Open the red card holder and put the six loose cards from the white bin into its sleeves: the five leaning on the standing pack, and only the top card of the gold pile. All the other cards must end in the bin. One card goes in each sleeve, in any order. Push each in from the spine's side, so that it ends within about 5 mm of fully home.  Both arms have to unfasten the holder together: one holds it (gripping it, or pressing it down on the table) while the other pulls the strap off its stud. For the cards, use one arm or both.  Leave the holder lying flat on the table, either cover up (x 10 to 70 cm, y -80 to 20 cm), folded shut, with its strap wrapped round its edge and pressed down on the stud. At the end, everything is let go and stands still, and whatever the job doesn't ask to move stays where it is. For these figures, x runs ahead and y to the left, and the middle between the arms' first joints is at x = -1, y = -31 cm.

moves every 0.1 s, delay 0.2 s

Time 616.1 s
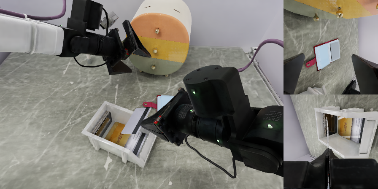C548 R508592309447558562556579474001 L501592366572549549562423486091

R544507494498494499500 L524516469496495501500
R533504493499493499500 L522512471496496501500
R527504495499489499500 L522504473498495500500
R526507499498486499500 L520496478500493499500
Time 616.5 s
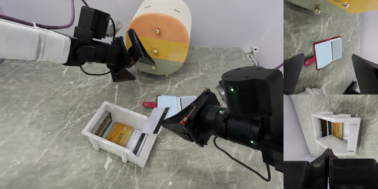C548 R521592310448557564555579473001 L507600358570554547565424491091

R533510504498485499500 L523497474499492500500
R526508502498487500500 L518495478499493499500
R520506499499483501500 L525488486500495499500
R518502501501481502500 L526483497502495498500
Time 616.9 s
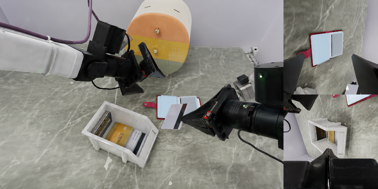C548 R533595314447559561557578474000 L515604351567557548566425495091

R527498509502482502500 L532480504502495498500
R520492510504485502500 L526483506502496498500
R518488510506484502500 L525500501
R520490509506483503500 L520516497497498503500
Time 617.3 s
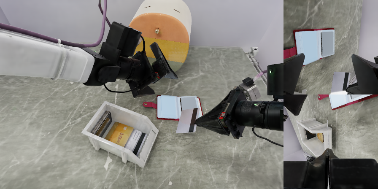C548 R543600317442562553559576474000 L524597351568551552563423493091

R529493514504484503500 L521521498496498503500
R523493511503487503500 L517515498497498502500
R521493509504486503500 L511509498498498502500
R521493508504485503500 L504505499
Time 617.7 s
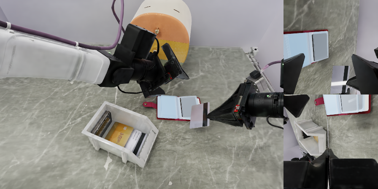C548 R553601322438562548561577481000 L531602350568553551564424495091

R529494513503485504500 L502503501
R523494510502488504500 L502504500
R507496515502489505500 L503507499
R493497521502489507500 L503507499
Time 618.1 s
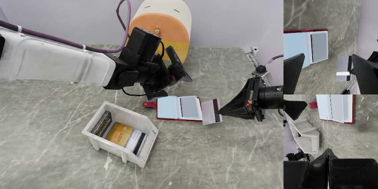C548 R563604328434562543564576488000 L532602350567554551565424495091

R488498529502491508500 L504507499
R480502530502493508500 L504506499
R474501525503496507500 L504505499
R472499522503497507500 L505504499
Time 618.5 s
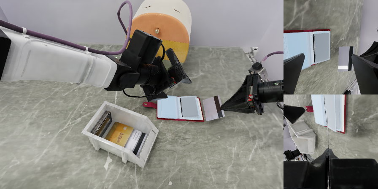C548 R563608334430561537563577492000 L532605350566555551566425496091

R477495519503499507500 L505503499
R480497515501500507500 L504502500
R483498512500501506500 L503501500
R482498509500500506500 L503500500
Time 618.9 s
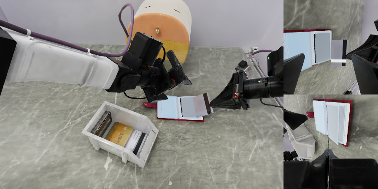C548 R558611340428559537562578496000 L532606349566555551566425496091

R482500506499500506500 L503500500
R484500503498500506500 L503500500
R485501502497500506500 L502500500
R486500502497499505500 L502499500
